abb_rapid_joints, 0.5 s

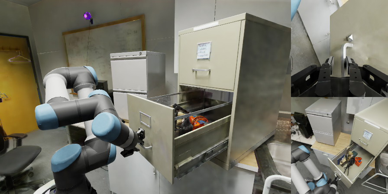R joints -295 -125 136 -69 -53 -201, 207 -227 221, 73 14 -67, 67 -31 67, 26. Camera -249 -574 580, 81 54 -23, 54 -84 -4
MoveAbsJ [-294.7,-124.7,136.3,-68.8,-52.7,-201.3], vmax, fine, tool0;
g_MoveTo 26.4;

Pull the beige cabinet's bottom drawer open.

MoveAbsJ [-306.2,-128.2,136.0,-59.1,-59.7,-212.4], vmax, fine, tool0;
g_MoveTo 26.2;
